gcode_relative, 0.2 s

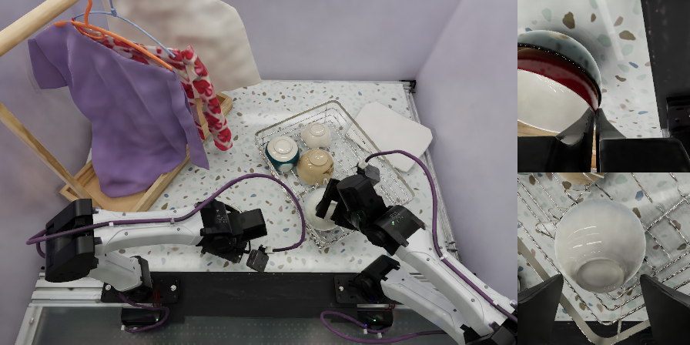R 180 -201 126, 64 11 -76, -20 -93 -30, 84. L 105 109 90, 15 -2 -99, -93 35 -14, 4. Camera -164 0 952, 48 0 -87, 0 -100 0

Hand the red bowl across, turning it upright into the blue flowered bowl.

T1 G91 G1 X0.0 Y0.0 Z0.0 A0.0 B0.0 C0.0 S84.9
T2 G91 G1 X-0.6 Y-0.2 Z-1.3 A0.1 B0.3 C0.0 S0.0
